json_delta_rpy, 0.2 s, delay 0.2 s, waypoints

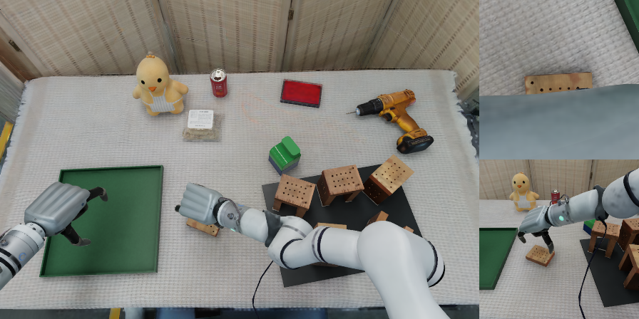R 420 80 69, -20 11 -97, 46 89 1, 98, tips -23 69 144, -25 156 149, -37 81 95, -41 87 70, -53 92 57. L 381 301 201, -9 -33 -94, 97 -26 0, 86, tips 0 74 139, 12 150 148, 23 82 97, 37 84 82, 59 86 88. Camera 197 -27 902, 41 1 -91, -3 -100 -2

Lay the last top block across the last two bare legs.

{"right": {"position": {"x": -1.9, "y": 2.1, "z": -12.0}, "rotation": {"roll": -0.6, "pitch": -0.7, "yaw": 2.8}, "grip": 1.00, "thumb": {"thumb_x": 0.0, "thumb_y": 0.3, "thumb_z": -0.1}, "index": {"index_x": -0.1, "index_y": -0.3, "index_z": 0.0}}, "left": {"position": {"x": 0.1, "y": -0.2, "z": 0.1}, "rotation": {"roll": -0.1, "pitch": -0.1, "yaw": 0.0}, "grip": 0.87, "thumb": {"thumb_x": 0.0, "thumb_y": 1.1, "thumb_z": -0.6}, "index": {"index_x": 0.2, "index_y": -1.2, "index_z": 0.2}}}
